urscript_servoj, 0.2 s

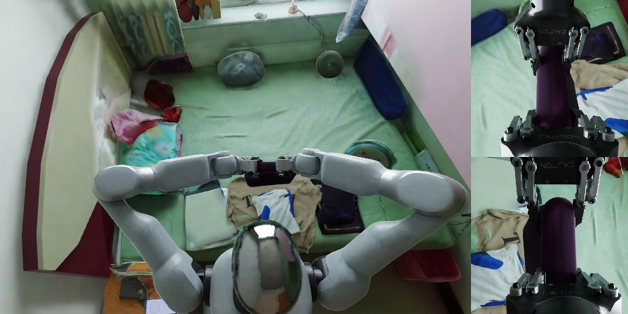R joints 91 57 -127 119 74 -19 -16, 477 -126 464, 41 24 -88, 91 -3 42, 35. L joints -64 -56 95 -113 -71 23 11, 471 -65 472, 32 -57 -76, -91 4 -42, 47. Camera -23 49 1462, 49 1 -87, -2 -100 -2
servoj([1.5876, 0.9987, -2.2216, 2.0703, 1.2917, -0.3397, -0.2879]) # right
rq_move(166) # right
servoj([-1.1139, -0.9771, 1.6618, -1.9712, -1.2420, 0.4038, 0.2007]) # left
rq_move(135) # left

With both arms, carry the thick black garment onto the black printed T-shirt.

servoj([1.6407, 0.9327, -2.2991, 2.0752, 1.2093, -0.3277, -0.3380]) # right
rq_move(255) # right
servoj([-1.0745, -1.0625, 1.6139, -1.9364, -1.2919, 0.4162, 0.1482]) # left
rq_move(248) # left
